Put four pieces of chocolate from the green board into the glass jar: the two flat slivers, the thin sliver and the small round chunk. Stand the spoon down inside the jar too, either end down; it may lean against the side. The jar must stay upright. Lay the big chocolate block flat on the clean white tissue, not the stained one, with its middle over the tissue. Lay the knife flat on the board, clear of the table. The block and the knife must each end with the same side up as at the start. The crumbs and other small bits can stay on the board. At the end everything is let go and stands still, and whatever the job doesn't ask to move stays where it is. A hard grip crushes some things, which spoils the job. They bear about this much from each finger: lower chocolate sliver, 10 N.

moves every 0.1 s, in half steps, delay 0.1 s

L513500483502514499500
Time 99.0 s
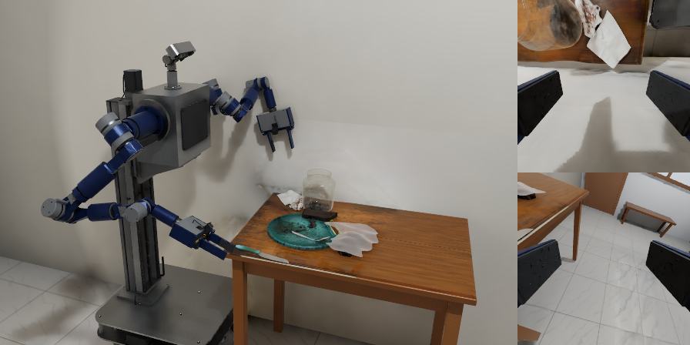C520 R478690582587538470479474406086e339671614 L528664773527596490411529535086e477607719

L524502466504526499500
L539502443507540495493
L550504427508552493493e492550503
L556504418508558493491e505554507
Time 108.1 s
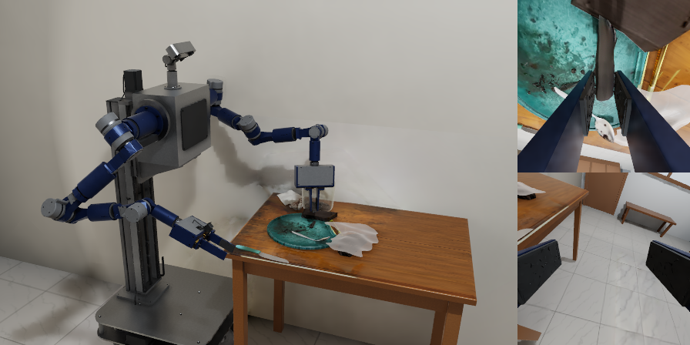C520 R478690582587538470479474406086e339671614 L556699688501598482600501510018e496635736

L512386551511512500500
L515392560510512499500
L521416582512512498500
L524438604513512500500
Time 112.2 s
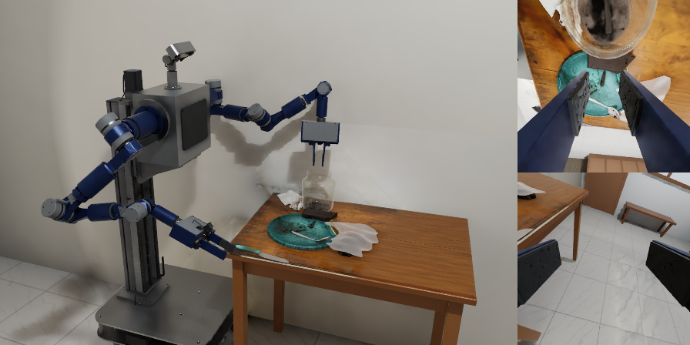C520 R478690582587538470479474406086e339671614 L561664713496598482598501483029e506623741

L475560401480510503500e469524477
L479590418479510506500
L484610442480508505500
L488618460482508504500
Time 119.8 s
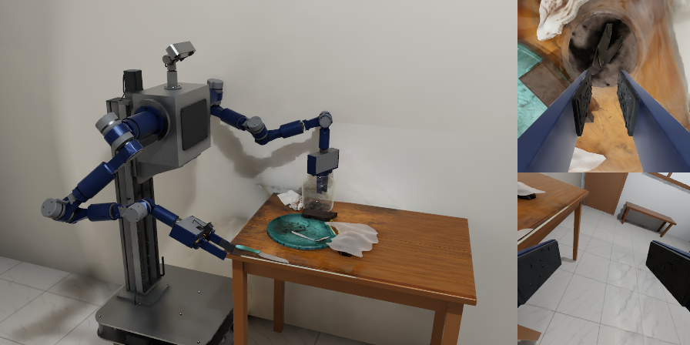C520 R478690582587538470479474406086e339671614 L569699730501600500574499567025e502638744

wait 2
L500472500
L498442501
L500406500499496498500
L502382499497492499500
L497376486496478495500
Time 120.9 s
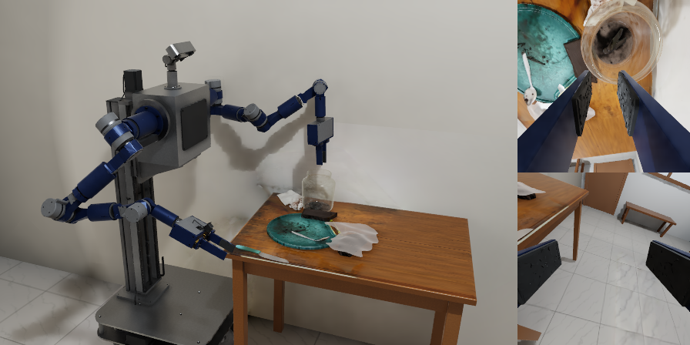C520 R478690582587538470479474406086e339671614 L564664720507600497551499586025e500622736

L437500384495466491500e422492441
L441520387495464493500e426498452
L444536391497464492500
L451566405497464492500
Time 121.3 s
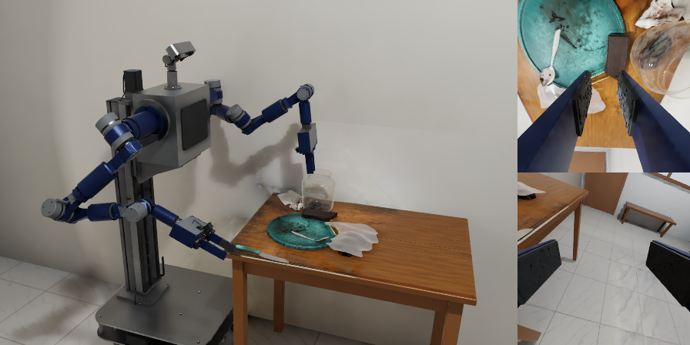C520 R478690582587538470479474406086e339671614 L551666695514599497524500597025e485623725

L458586419497464492500
L464602430498466494500
L470608441500466494500
L477614455497468492500
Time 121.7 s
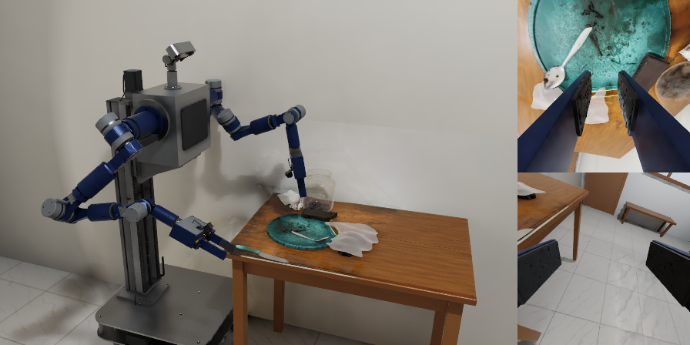C520 R478690582587538470479474406086e339671614 L543685678520598499495502600025e475628722

L485618465495472491500e493546515
L497598491496484495500e498546518
L507574513
L507544513
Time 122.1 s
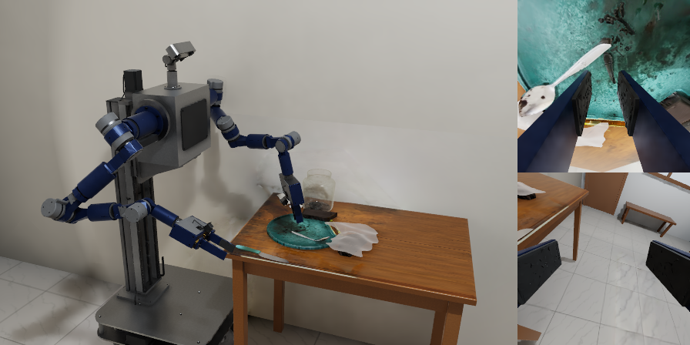C520 R478690582587538470479474406086e339671614 L541707673524597500479505598025e473636724

L502522506499500498500
L501508502
hold
hold
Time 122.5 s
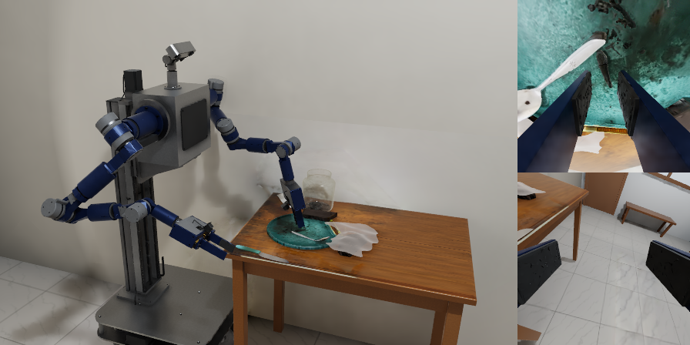C520 R478690582587538470479474406086e339671614 L542712674525597500478505597025e473638725

hold
L502516499499504503500
L502532499499504504500
L501526502
L503516501
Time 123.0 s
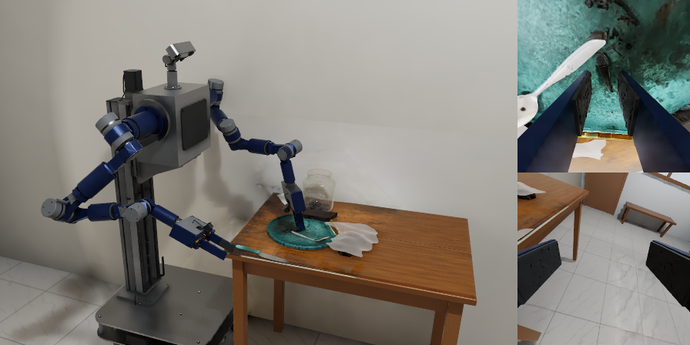C520 R478690582587538470479474406086e339671614 L542715674523597499480505598025e475639726

L502514499
L501510502
L501506502500500500475
L500502500500500500475
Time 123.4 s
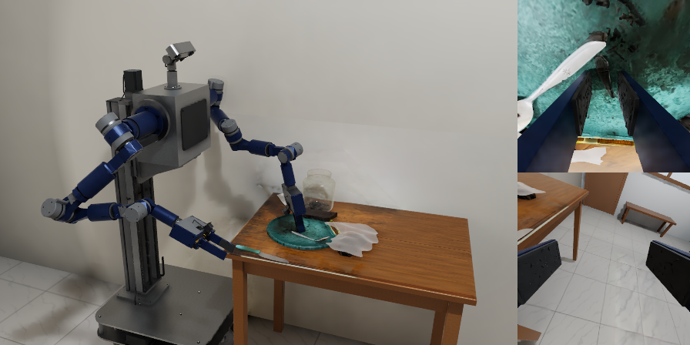C520 R478690582587538470479474406086e339671614 L543717674523597499480505598017e476639726

L499500498498500501492
L499500498498500501492
L500502500500500500492
hold
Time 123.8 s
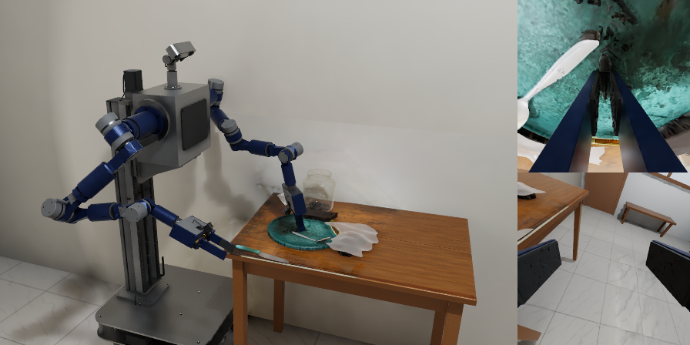C520 R478690582587538470479474406086e339671614 L543717675523597499480505598009e475639726

hold
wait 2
L500472500
L501444502
L507422519501504502492
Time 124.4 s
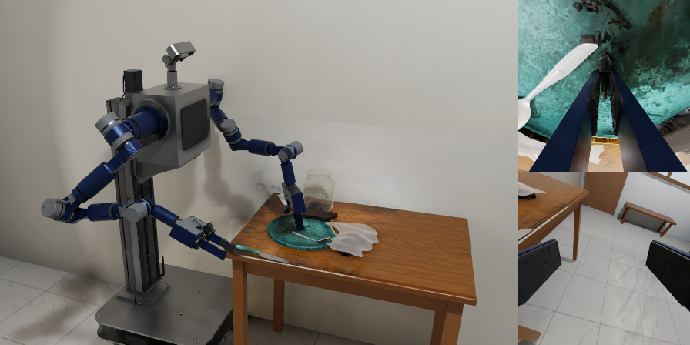C520 R478690582587538470479474406086e339671614 L542715675523597499480505598009e475639726

L513406538499506504492
L521402552501506508492
L524400561501508510492
L529398568499508509492
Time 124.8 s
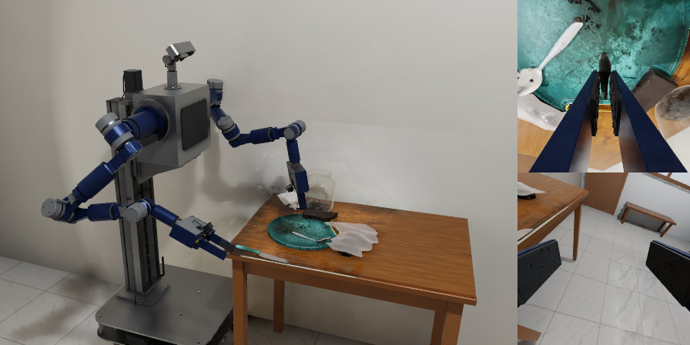C520 R478690582587538470479474406086e339671614 L545695684518598499485504599009e475634724

L529400568501508508492
L537416578501508510492
L545428590500508511492
L553452600501508510492
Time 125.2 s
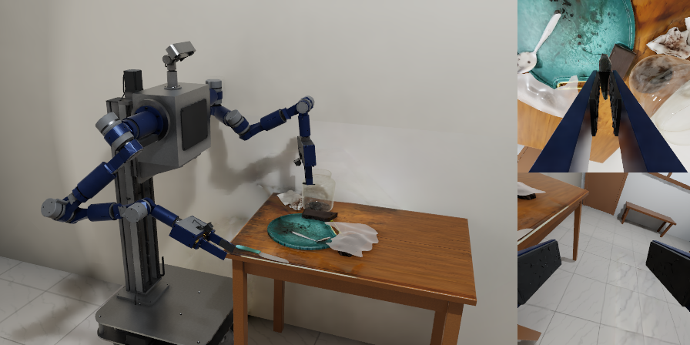C520 R478690582587538470479474406086e339671614 L552675700510599499492502600009e486628727

L556476608501508510492
L557492607499508509492
L557500605501506508492
L542502581501504508492
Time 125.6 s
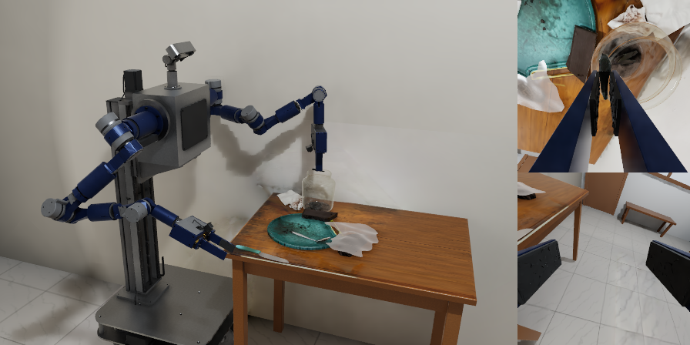C520 R478690582587538470479474406086e339671614 L565670723504600500499500600009e500624736

L531502557500504506492
L516500528
L505498507
hold
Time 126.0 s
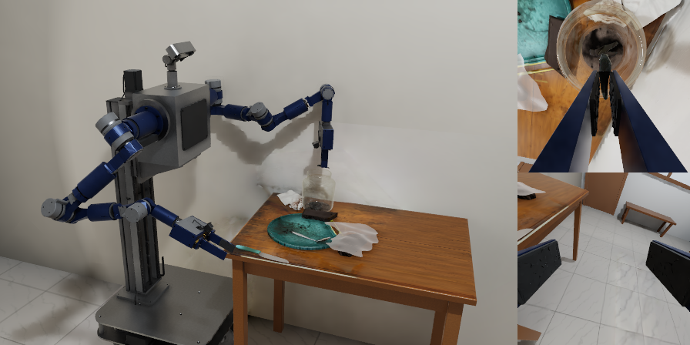C520 R478690582587538470479474406086e339671614 L570671733500600500500500600009e508623743

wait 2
L497526499
L497552497
L497582499
L498604501
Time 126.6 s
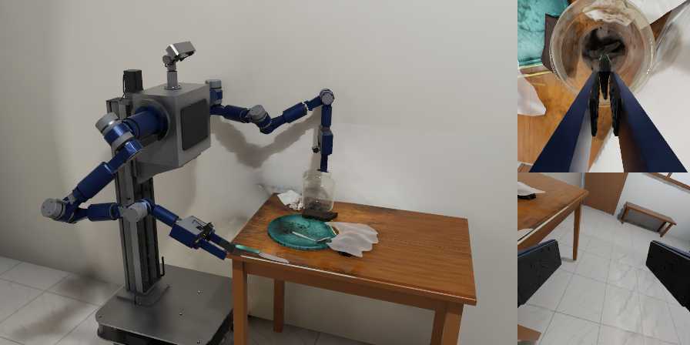C520 R478690582587538470479474406086e339671614 L570678733500600500501500600009e506627742

L498592501
L498574501
L498552501
L500532500
